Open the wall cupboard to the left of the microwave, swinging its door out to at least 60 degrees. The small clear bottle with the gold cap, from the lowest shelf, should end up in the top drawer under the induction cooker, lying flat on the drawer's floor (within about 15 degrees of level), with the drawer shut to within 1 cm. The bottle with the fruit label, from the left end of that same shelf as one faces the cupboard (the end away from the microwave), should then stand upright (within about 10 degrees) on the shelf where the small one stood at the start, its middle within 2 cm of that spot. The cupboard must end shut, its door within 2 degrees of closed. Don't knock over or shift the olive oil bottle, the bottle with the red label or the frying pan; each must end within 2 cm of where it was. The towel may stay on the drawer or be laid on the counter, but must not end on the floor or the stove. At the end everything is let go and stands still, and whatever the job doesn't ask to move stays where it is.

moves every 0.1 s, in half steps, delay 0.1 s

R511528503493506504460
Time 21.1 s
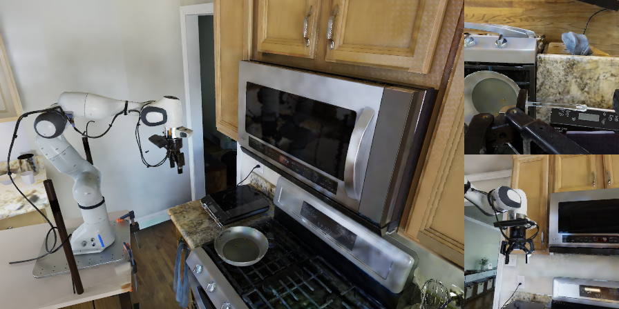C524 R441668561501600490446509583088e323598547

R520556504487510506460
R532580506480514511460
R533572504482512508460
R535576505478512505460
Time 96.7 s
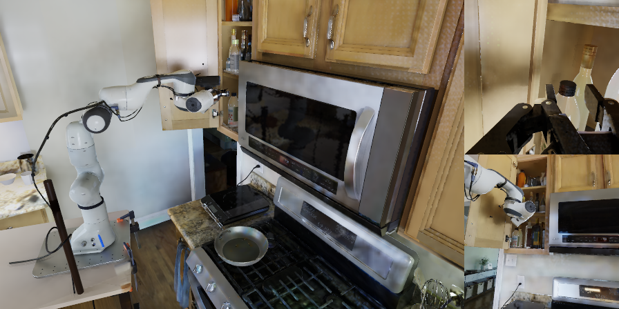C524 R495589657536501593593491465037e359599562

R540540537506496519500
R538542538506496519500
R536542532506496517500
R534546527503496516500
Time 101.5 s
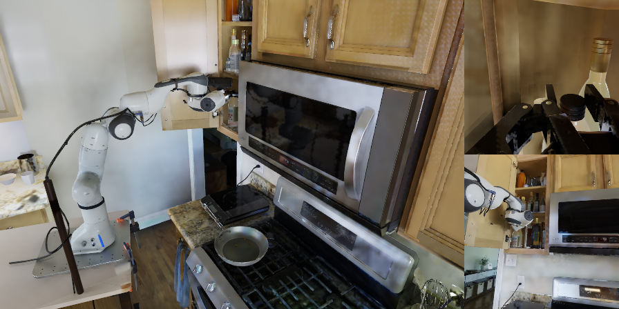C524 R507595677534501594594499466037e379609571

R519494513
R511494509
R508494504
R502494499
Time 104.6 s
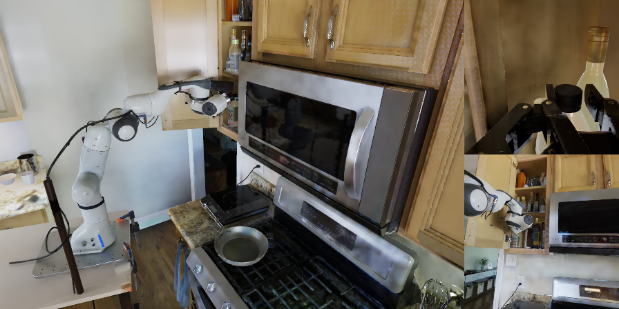C524 R510599679535500594594500465037e381610571

hold
hold
hold
hold
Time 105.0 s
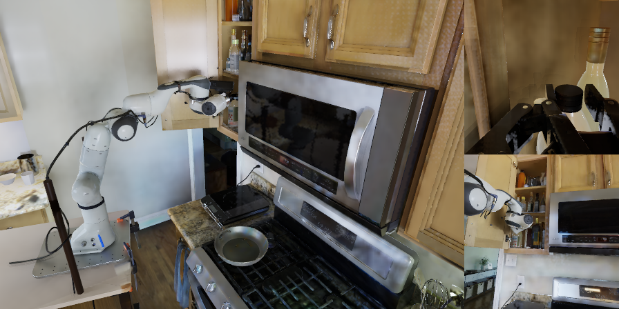C524 R509599679535500594594500465037e380610571

hold
R501500502500500500463
R501500502500500500463
R501500502500500500466
R501500502500500500471
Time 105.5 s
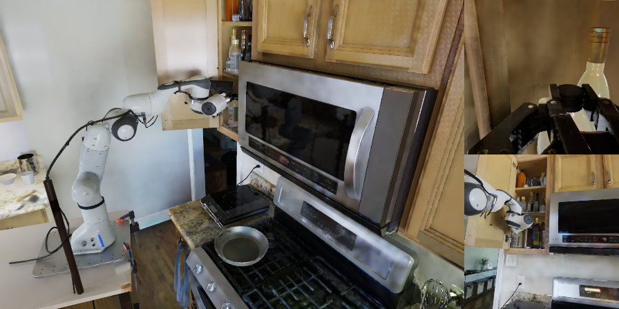C524 R509599679535500594594500465029e380610571

R501500502500500500471
R501500502500500500471
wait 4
R498494501
R497488499
R493486492500504500490
R488482483500508500490
R485482467500516500490
R482482453500522500490
R483482442500528500490
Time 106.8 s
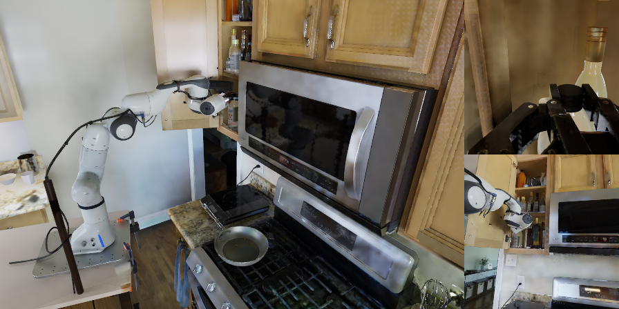C524 R509599677540500592592500460029e377608571

R485482435500532500490
R494482439500534500490
R503482444499532498490
R503482459499522498490
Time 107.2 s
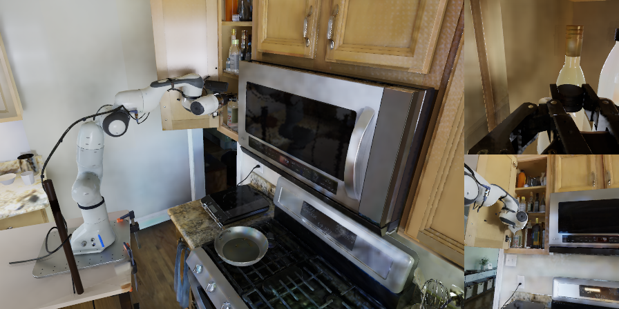C524 R509599669554501584584501446029e371605569

R509484470501518497490
R513484475501514497490
R516484478501514497490
R517488482501512497490
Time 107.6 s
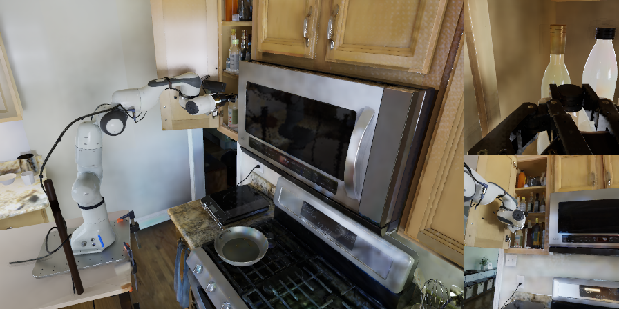C524 R510599666560501580580501440029e369604569

R518490485501512497490
R515496489501510497490
R512502492501508497490
R511504494
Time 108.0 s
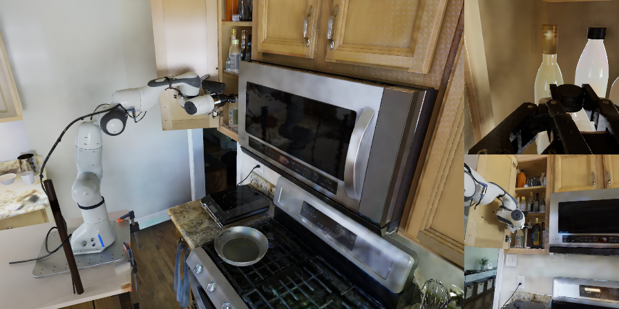C524 R511599665562501578578500438029e369604569

R511504494
R511502494
R511502494
R511502494
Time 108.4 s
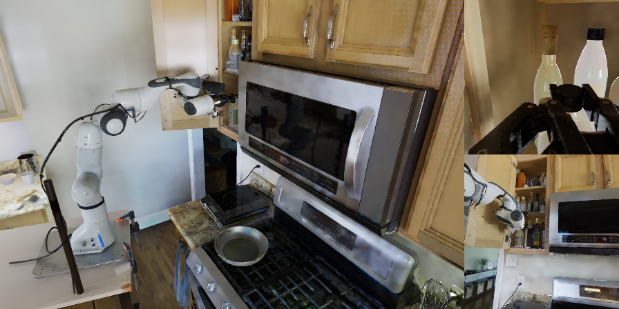C524 R511599665563500578578500437029e369604569

R511502496
R509502497
R508502499
R507502502
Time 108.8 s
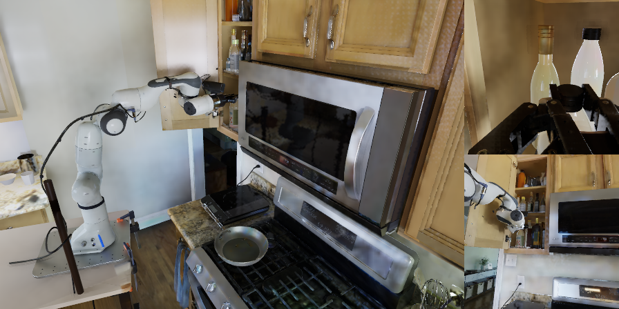C524 R512599664564500577577500436029e369604569

R505502503
R505502503
R503502503
R501502504
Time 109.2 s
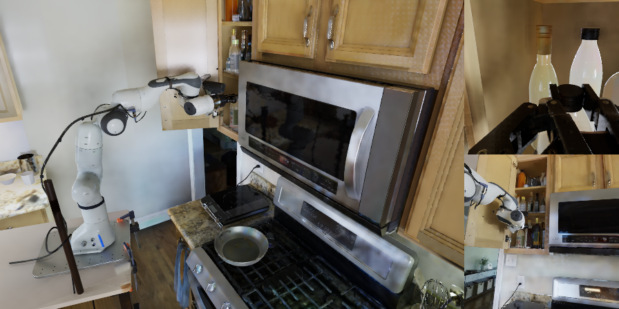C524 R512599664564500577577500436029e370604570

R501502504
hold
hold
hold
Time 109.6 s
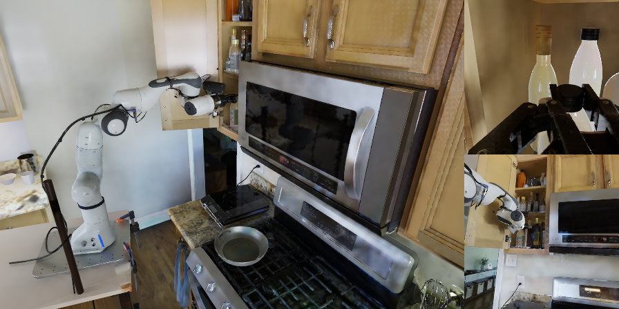C524 R513599664564500577577500436029e370604570

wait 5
R498502501500498500517
R498502501500498500517
R498502501500498500517
R497498499500498500510
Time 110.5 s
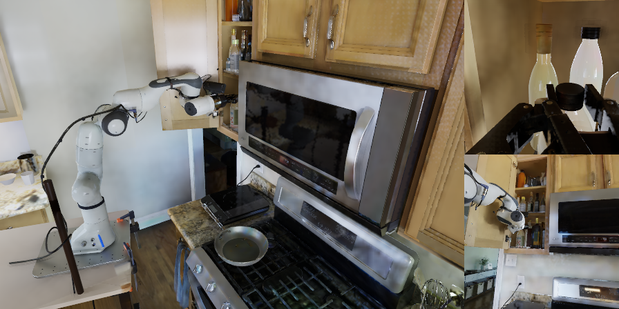C524 R513600664564500577577500436040e370605570

R494488496
R494484496
R494484496
R494486496
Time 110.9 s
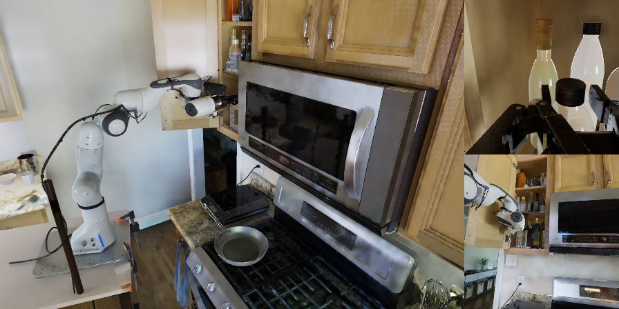C524 R513601664564500577577500436046e371605570

R494488496
R495494497
hold
hold
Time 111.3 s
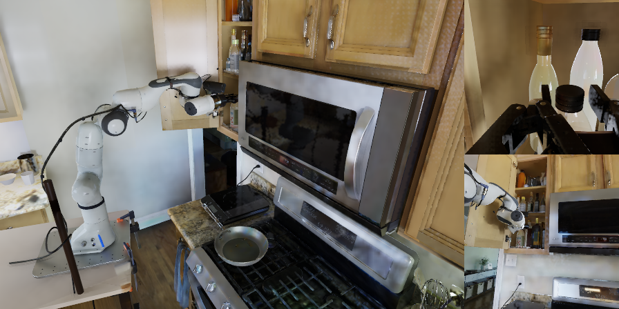C524 R513599664564499577577500436046e370604570

R494506494
R489506487
R476506472
R465504457
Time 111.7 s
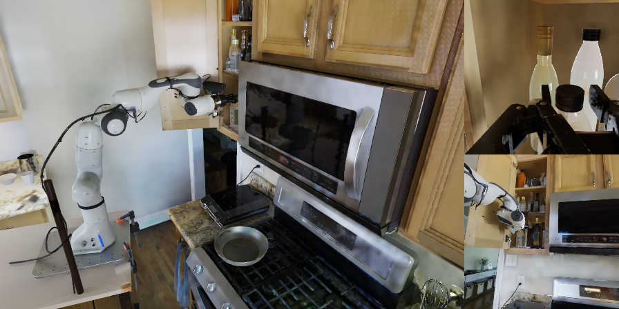C524 R512599663563500577577500437046e368604569

R448502439
R434502427
R425504420
R437506439
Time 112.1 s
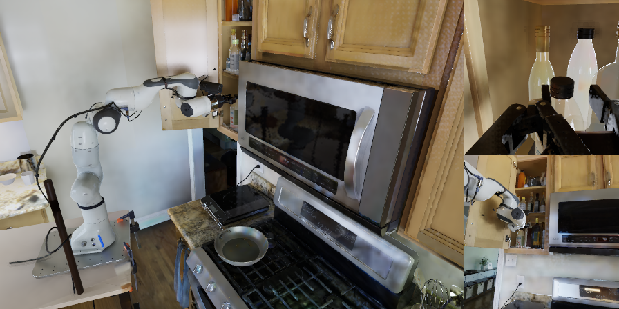C524 R507598655563500578578500437046e361600566

R433508438
R430510437497502499500
R426510430495502497500
R441506444
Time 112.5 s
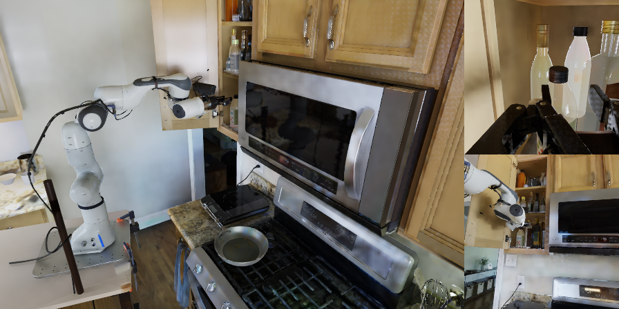C524 R499599646563501577577499437046e350597563

R432502447485500494460
R424502449476498491460
R432504459476498491460
R429500463470498491467
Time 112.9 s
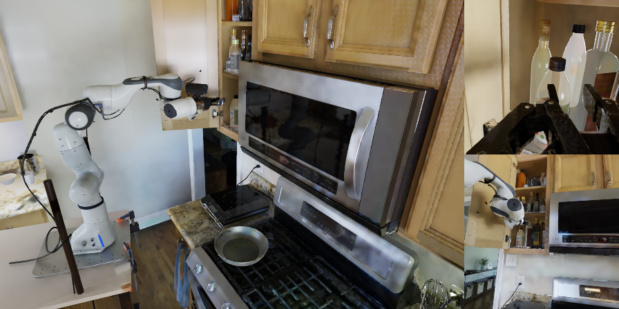C524 R490598638563505577577490437025e339596560

R428500467463498489476
R424500468456498489484
R422498469454500488494
R422498467453500486500
